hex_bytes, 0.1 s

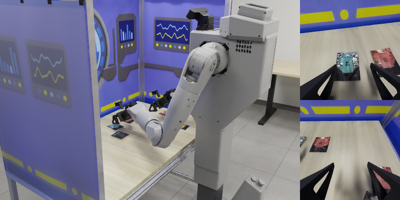R 28 808 2044, -62 64 45, 59 0 81, 89. L -217 836 1887, -55 65 53, 69 -2 73, 88. Camera 884, 0 34 94, 100 0 0

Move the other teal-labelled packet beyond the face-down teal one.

7DB8AA7AF8017FF7F50107CD7E08257FD7F780200A
